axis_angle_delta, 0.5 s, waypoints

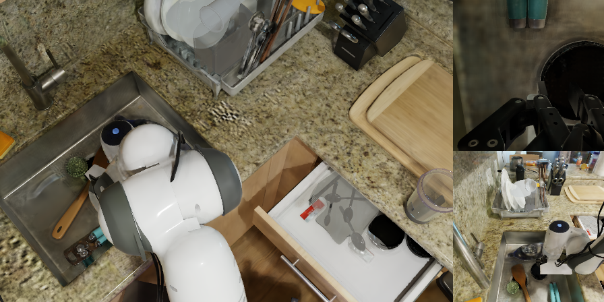R 435 344 45, 2 1 -100, 59 81 2, 30. Camera -13 4 1319, 43 9 -90, 19 -98 0

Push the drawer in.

position: -1.1 -1.8 14.4; rotation: -0.05 0.08 1.00 16.4; gripper: 3.6
